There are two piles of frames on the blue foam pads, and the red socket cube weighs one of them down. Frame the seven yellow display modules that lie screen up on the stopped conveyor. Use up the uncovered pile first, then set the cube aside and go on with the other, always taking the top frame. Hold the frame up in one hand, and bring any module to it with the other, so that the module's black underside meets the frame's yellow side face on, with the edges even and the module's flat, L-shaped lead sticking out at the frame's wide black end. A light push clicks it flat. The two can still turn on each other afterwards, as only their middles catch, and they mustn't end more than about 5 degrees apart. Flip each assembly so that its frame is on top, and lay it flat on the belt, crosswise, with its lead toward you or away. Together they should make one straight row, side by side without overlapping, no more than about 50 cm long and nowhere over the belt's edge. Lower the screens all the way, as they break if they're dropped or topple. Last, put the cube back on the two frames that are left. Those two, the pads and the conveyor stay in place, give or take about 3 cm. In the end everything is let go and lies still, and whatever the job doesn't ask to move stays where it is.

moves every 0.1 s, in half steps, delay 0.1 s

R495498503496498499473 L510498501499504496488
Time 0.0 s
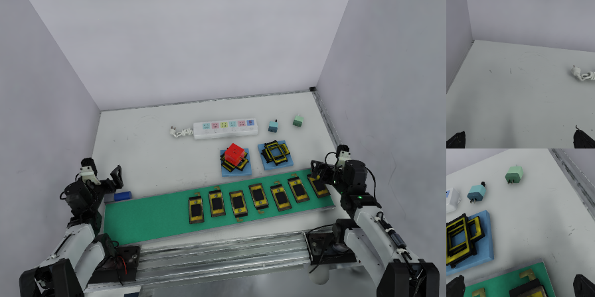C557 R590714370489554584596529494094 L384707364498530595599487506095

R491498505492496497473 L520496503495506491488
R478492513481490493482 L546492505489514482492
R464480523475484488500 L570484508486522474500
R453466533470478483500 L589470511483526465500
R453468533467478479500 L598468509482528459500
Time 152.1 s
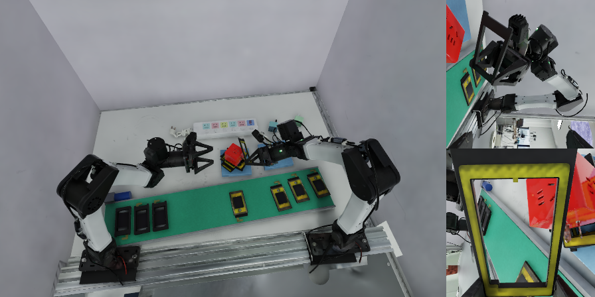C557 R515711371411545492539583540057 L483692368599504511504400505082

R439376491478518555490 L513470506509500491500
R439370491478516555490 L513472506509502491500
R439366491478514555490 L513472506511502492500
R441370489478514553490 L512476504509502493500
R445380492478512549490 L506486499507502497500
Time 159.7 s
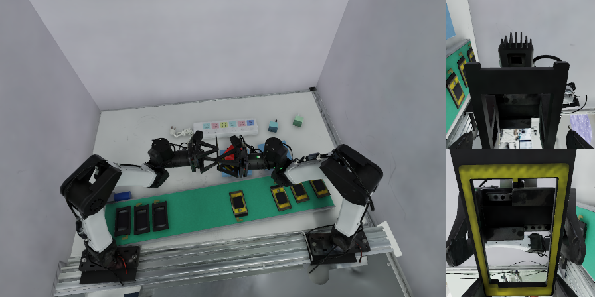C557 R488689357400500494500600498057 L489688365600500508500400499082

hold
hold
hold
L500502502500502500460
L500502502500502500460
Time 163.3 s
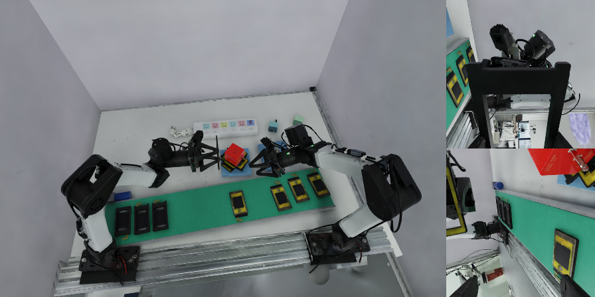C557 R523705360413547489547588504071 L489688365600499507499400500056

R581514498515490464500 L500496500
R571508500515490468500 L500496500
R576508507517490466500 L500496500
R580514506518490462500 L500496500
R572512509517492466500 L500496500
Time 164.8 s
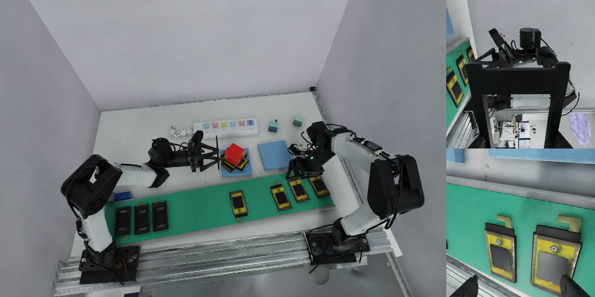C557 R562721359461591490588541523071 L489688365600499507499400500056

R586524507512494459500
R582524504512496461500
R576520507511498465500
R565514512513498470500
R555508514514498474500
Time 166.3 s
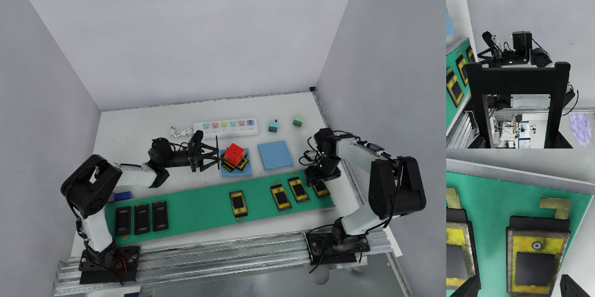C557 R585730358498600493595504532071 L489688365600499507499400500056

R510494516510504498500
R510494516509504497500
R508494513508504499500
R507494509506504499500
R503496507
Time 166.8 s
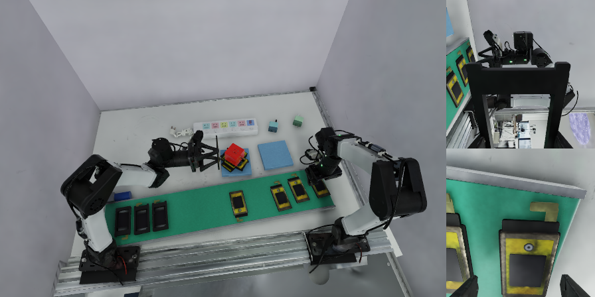C557 R586730359499600497595502531071 L489688365600499507499400500056

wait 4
R500504498
R500508500
R504514501498506500500
R506522503498508500500
R506528503498508500500
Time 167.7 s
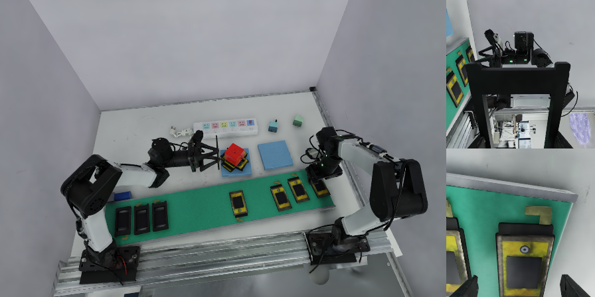C557 R587730360499600499595501530071 L489688365600499507499400499056

R506530501496508499500
R504528501496506499500
R502526502
R502526502
R500524500
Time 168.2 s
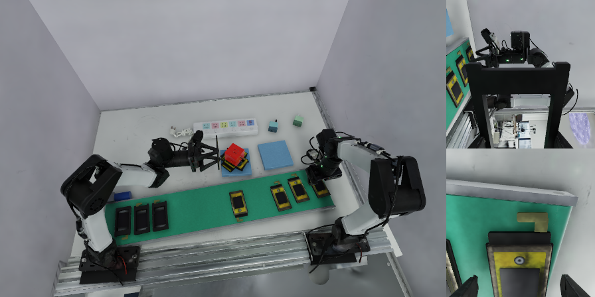C557 R587733361499600499596501527071 L489688365600499507499400499056

R500522500
R500518500
R500514498
R501512496
R501510496
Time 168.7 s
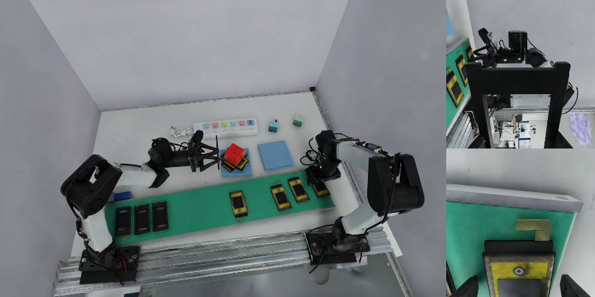C557 R587735361499600499596501527071 L489688365600499507499400499056

R501510496
R501510496
R501508496
R501506496
hold
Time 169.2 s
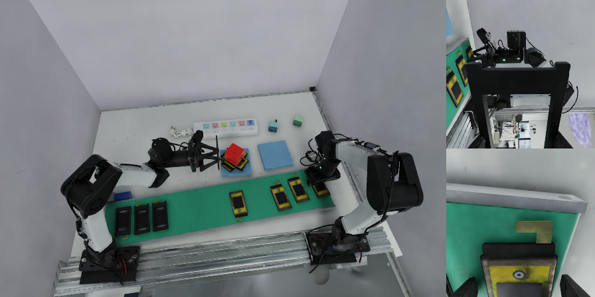C557 R587736361499600498596501527071 L489688365600499507499400499056

hold
R500502498500500500469
R500502498500500500469
R502502498500500500480
R500502498498500500486
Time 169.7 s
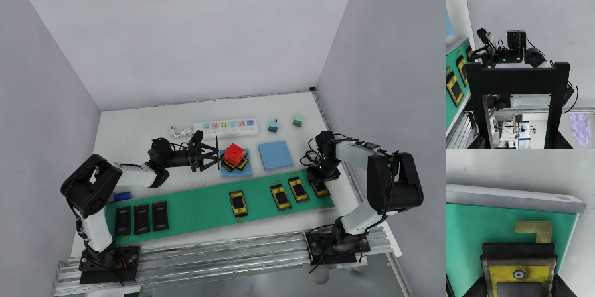C557 R587736361499600498596501526055 L489688365600499507499400499056

R500502498498500500486
R500502498498500500486
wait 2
R500498498502500500490
R500492498504500501490
R500480498508500501490
R500468498512500502490
R500454498512500502490
R500442502512500502490
R489438504509500505490
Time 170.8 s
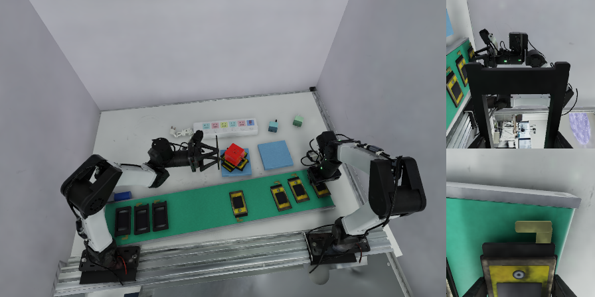C557 R588734361499600502596501526055 L489688365600499507499400499056

R481434507504500511490
R455430516503502523490
R430426522503502535490
R406428518501504549490
R391432514498504554490
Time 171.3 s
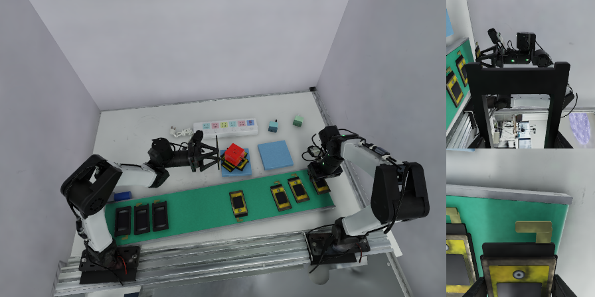C557 R584727362492600502597507524055 L489688365600499507499400499057

R404442508497502548490
R400442509497502550490
R395442511494502552490
R407446510495500546490
R399440513497500550490
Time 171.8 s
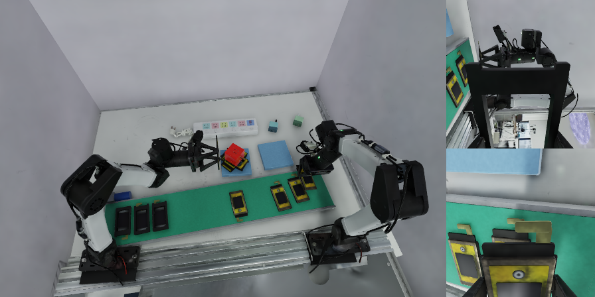C557 R569721363467594499592533520055 L489688365600499507499400499057

R395436513496502554490
R405438512499500548490
R398434519500500553490
R393428525502502557490
R403432526504502551490
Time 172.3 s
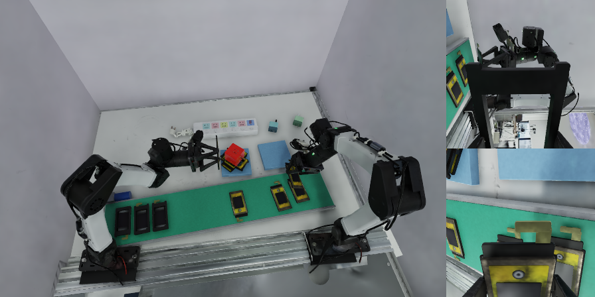C557 R557717363448585495584553513055 L489688365600499507499400499057

R395426527504502555490
R391422528505502559490
R401428524504500553490
R397424523504500555490
R394424521501500559490
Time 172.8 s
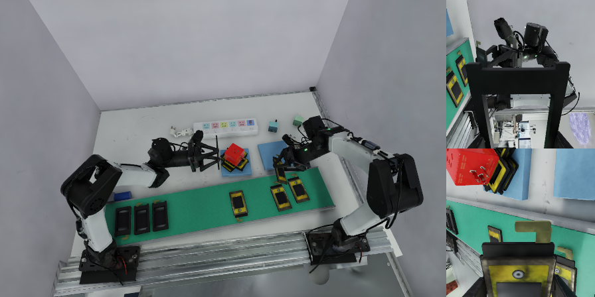C557 R543711366430571497571570509055 L489688365600499507499400499057

R405430516502498553490
R401432512500498557490
R399430511499498559490
R410432509500496553490
R403424510502494557490
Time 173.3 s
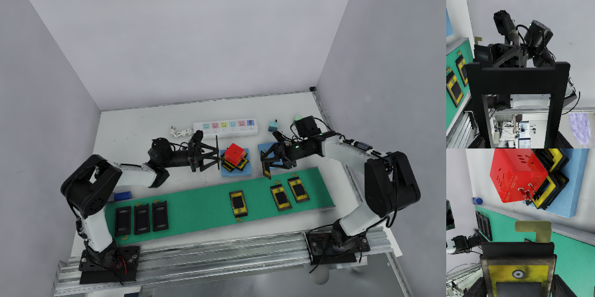C557 R530707369416555499555584503055 L489688365600499507499400499057

R401416514503496559490
R414422507506494553490
R408416507506494555490
R403406510507494560490
R416410506510494554490
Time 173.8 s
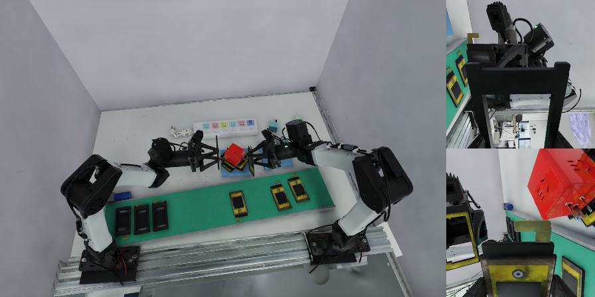C557 R517703372406534501534594497055 L489688365600499507499400499057

R419410498510492552490
R430406496513492548490
R432406494516492545490
R447420490515492537490
R455426491516494529490
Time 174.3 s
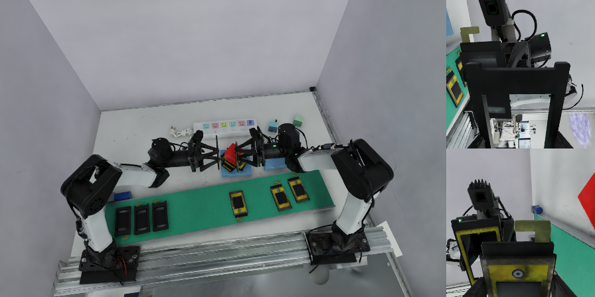C557 R504698373401514501514599493055 L489688365600499507499400499057

R460430494517496525490
R462436494517496521490
R460440494517496519490
R464440499517496519490
R467436501519498519490
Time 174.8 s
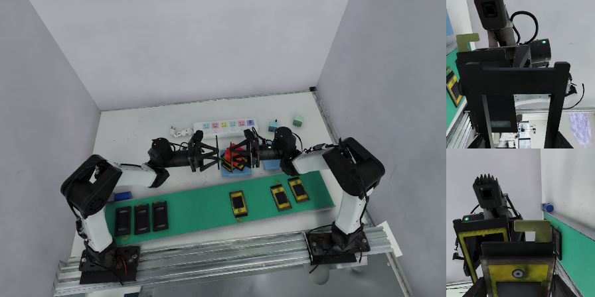C557 R500697372400508500508599491055 L489688365600499507499400499057

R467436501520498517490
R466438499520498515490
R468438499520496515490
R472440500520496515490
R478442501520496515490
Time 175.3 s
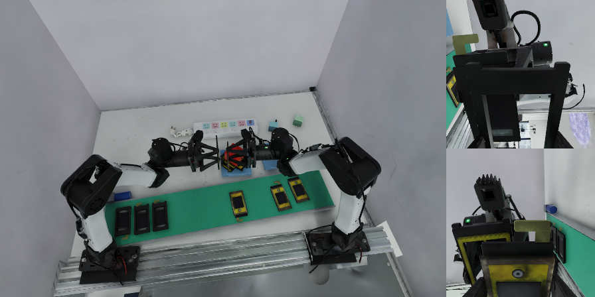C557 R497696372400506500506599491055 L489688365600499507499400499057

R482442499520496513490
R482442499520496513490
R482442497520496513490
R484446498518496513490
R490460497515498510490
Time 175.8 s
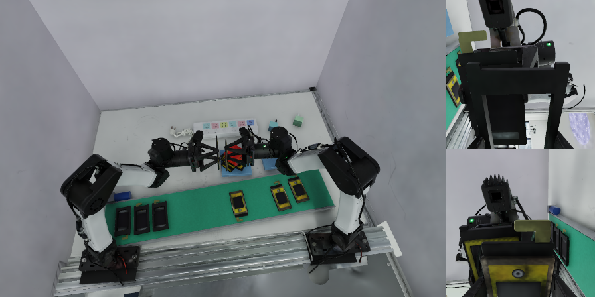C557 R494692372400503499503600495055 L489688365600499507499400499057

R496474497509498505490
R500484498506500503490
R502488498
R502490498
R502492498
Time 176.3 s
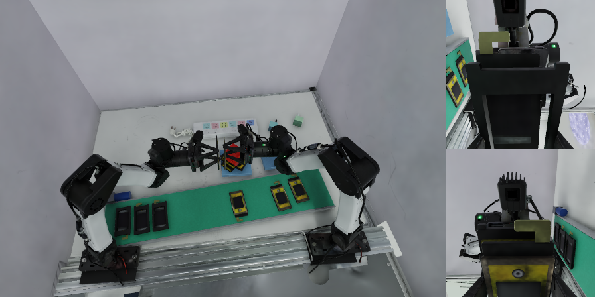C557 R494690372400501499501600499055 L489688365600499507499400499057

R502496498
hold
R500504500
R500506500
R500506500
R500506500
R500506500
R500506500
R500504500
R500504500
R498504498
R499504496
R497504495496498499490
R497504495
